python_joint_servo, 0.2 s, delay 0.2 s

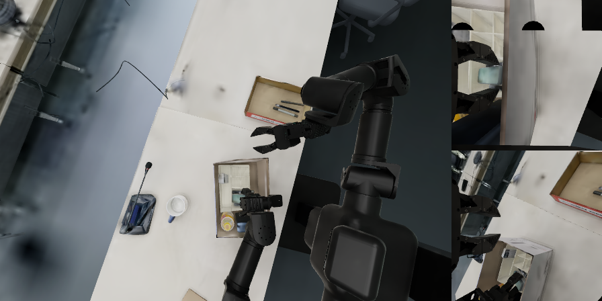R joints -159 -81 125 -119 20 -79 63, 369 -289 329, 53 12 -84, -47 87 -17, 41. L joints -98 16 -105 -117 -5 29 -82, 331 -39 99, 15 5 -99, -28 96 1, 57. Camera 455 -139 1056, 2 -12 -99, -97 -25 1
right.servo_j([-2.781, -1.406, 2.177, -2.084, 0.351, -1.383, 1.100])
right.gripper.move(0.041)
left.servo_j([-1.710, 0.287, -1.825, -2.038, -0.095, 0.502, -1.433])
left.gripper.move(0.057)

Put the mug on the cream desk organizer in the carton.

right.gripper.move(0.042)
left.servo_j([-1.770, 0.298, -1.741, -2.073, -0.033, 0.516, -1.506])
